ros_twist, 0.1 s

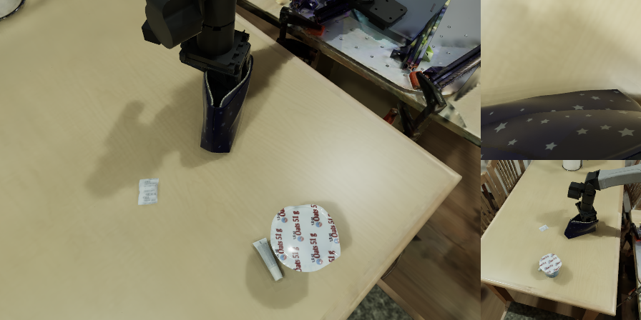R 415 30 77, 5 -7 -100, -87 -50 -1, 16. Camera 656 320 542, -28 -34 -90, -75 66 -2

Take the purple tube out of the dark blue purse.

twist: {linear: {x: 0.004, y: -0.009, z: 0.055}, angular: {x: 0.00, y: 0.00, z: 0.00}}
gripper: {position: 0.009}
